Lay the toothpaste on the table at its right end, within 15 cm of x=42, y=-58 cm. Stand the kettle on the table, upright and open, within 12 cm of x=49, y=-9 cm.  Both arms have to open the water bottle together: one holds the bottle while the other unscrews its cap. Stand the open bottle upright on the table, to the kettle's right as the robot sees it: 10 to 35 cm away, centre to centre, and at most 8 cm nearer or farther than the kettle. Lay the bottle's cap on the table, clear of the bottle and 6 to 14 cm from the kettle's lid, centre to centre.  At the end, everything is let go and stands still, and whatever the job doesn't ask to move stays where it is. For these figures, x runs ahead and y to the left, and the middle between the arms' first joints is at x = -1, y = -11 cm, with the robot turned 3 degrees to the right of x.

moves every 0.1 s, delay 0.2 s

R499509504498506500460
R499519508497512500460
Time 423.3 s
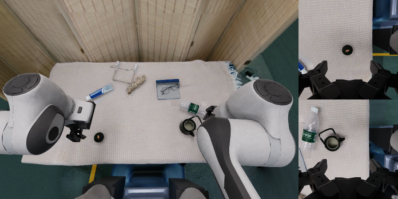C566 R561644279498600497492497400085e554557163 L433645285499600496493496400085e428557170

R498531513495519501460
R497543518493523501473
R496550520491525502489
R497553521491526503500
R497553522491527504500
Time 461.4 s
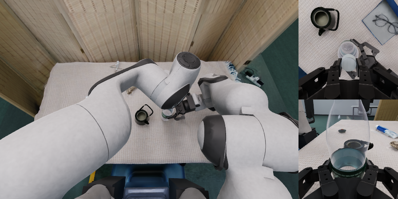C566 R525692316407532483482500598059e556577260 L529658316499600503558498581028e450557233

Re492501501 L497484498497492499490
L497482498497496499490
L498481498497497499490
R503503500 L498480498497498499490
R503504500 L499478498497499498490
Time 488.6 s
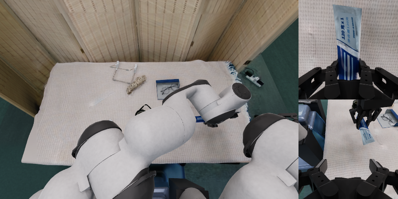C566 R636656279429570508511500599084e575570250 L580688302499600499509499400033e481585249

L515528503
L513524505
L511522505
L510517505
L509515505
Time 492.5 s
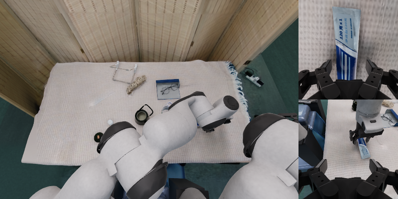C566 R636656279429570508511500599084e575570250 L585711302500600500509500400068e489599252

hold
L499486500
L499472500
L499450500
L498432500
L497428499
L496432499
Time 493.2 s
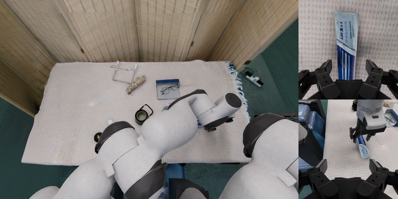C566 R636656279429570508511500599084e575570250 L586705302501600499509499400068e488597251

L495456498
L496479498
L496497498
L496506498
L497507498
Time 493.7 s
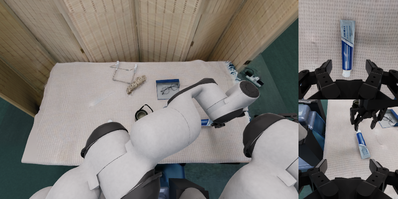C566 R636656279429570508511500599084e575570250 L586683303501600500508500400068e484587248

L498506499
L499504500
L500502501
hold
hold
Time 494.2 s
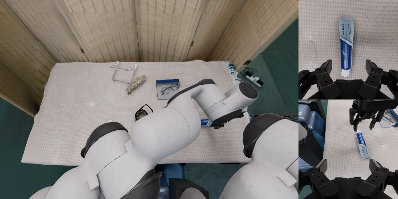C566 R636656279429570508511500599084e575570250 L585685302500600499508499400068e484587248

hold
hold
hold
hold
hold
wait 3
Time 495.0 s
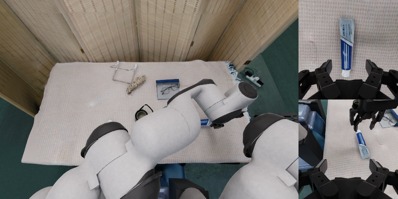C566 R636656279429570508511500599084e575570250 L586685302500600499508499400068e484587248

hold
hold
hold
hold
hold
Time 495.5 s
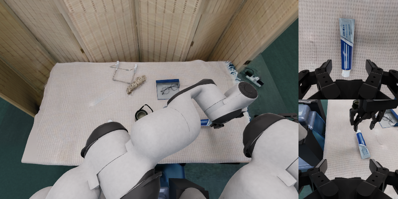C566 R636656279429570508511500599084e575570250 L586685302500600499508499400068e484587248

done
